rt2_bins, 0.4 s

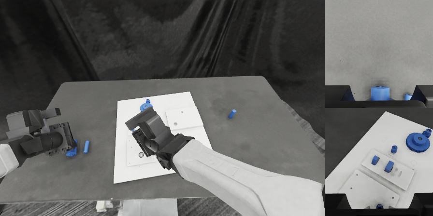R 375 37 33, 56 42 -71, 61 -79 0, 33. L 388 349 25, 56 14 -82, 26 -97 1, 29. Camera 157 -11 544, 61 -2 -79, -6 -100 -2

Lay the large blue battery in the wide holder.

0 130 116 160 126 129 121 128 127 120 164 128 129 128 255
